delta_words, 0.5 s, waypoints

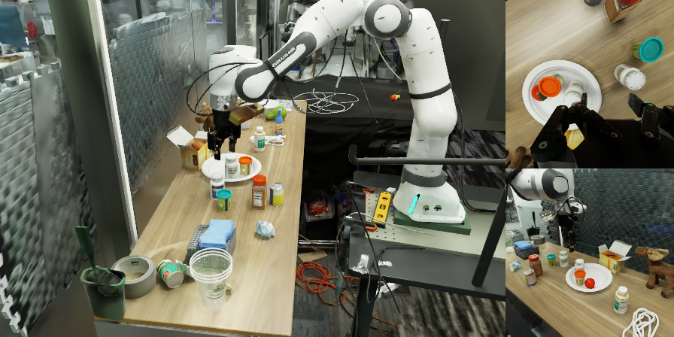R -91 642 1275, -1 100 0, -59 -1 -81, 67. Camera 769, 0 48 88, 100 0 0

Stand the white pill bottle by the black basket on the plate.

R left 24 down 20 near 62 cw 1 close 1
